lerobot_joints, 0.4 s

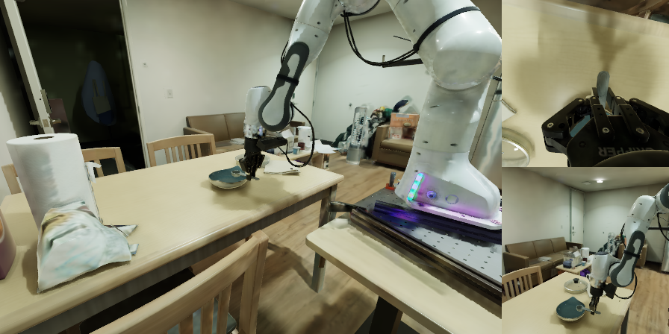R joints 11 35 8 -127 -17 166 23, 521 199 77, 8 4 -100, -20 98 3, 20. Camera -137 706 406, 75 -58 -33, -61 -79 0
{"j1.pos": 10.8, "j2.pos": 35.4, "j3.pos": 7.7, "j4.pos": -126.6, "j5.pos": -17.0, "j6.pos": 166.4, "j7.pos": 23.0, "grip.pos": 22}

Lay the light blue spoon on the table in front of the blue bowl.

{"j1.pos": 19.7, "j2.pos": 33.5, "j3.pos": -0.1, "j4.pos": -138.4, "j5.pos": -19.7, "j6.pos": 180.8, "j7.pos": 29.6, "grip.pos": 0}
